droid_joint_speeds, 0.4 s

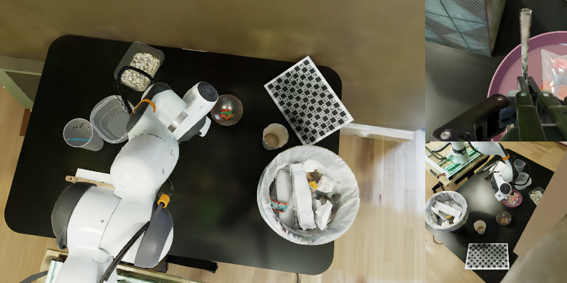R joints -13 47 5 -98 23 123 33, 575 -1 49, -25 42 -87, 86 52 0, 5. Camera 340 -230 1188, 21 5 -98, 20 -98 0

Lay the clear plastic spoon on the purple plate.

[0.00, 0.06, 0.01, 0.03, 0.00, 0.03, -0.01, 1.00]
